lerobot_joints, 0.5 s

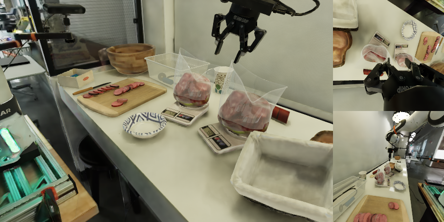R joints -17 29 -24 -87 23 101 -57, 543 -331 263, -6 28 -96, -18 94 28, 59. Camera 1 -667 416, 59 66 -47, 73 -68 -3
{"j1.pos": -16.7, "j2.pos": 29.2, "j3.pos": -24.0, "j4.pos": -87.0, "j5.pos": 22.7, "j6.pos": 101.0, "j7.pos": -57.2, "grip.pos": 66}

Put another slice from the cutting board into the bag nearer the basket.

{"j1.pos": -0.8, "j2.pos": 6.3, "j3.pos": -22.7, "j4.pos": -128.9, "j5.pos": 10.3, "j6.pos": 126.5, "j7.pos": -41.1, "grip.pos": 66}
